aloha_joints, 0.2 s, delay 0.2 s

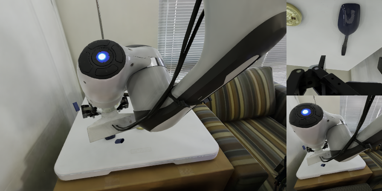R joints 47 54 -26 -91 -40 163 92, 729 293 123, 61 -23 -76, 35 94 0, 87. Camera 323 462 436, 65 -57 -50, -67 -75 -2
[0.819, 0.950, -0.461, -1.580, -0.699, 2.844, 1.604, 0.99]

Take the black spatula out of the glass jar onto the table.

[0.816, 0.958, -0.460, -1.568, -0.699, 2.847, 1.603, 1.00]
